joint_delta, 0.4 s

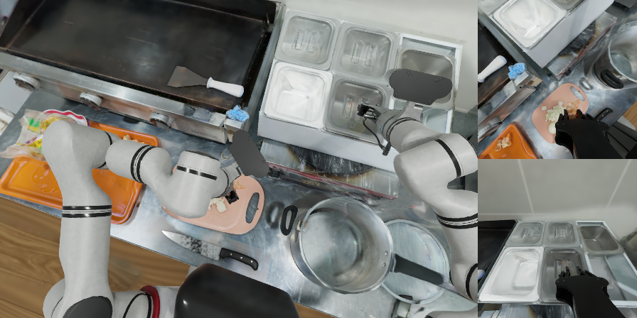R joints 78 65 -110 -73 -119 -82 221, 583 -186 341, 72 5 -69, 7 -100 0, 23. L joints -87 -67 114 106 86 106 -225, 308 100 243, 25 -2 -97, -67 -73 -16, 29. Camera 146 20 901, 34 11 -93, 31 -95 0

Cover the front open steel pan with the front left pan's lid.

R447466523437521499498501 L458461520468514496489493
